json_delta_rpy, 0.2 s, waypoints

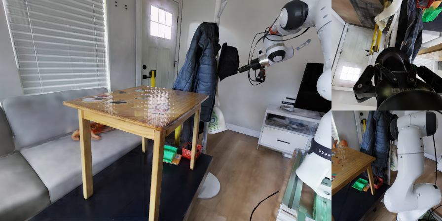R 562 -546 665, 89 11 -44, -19 97 -15, 76. Camera 89 717 733, 64 -70 -30, -73 -69 5

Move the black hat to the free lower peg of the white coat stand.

{"arm": {"position": {"x": 16.0, "y": -4.9, "z": -12.0}, "rotation": {"roll": 1.1, "pitch": 1.8, "yaw": 2.6}, "grip": 0.41}}
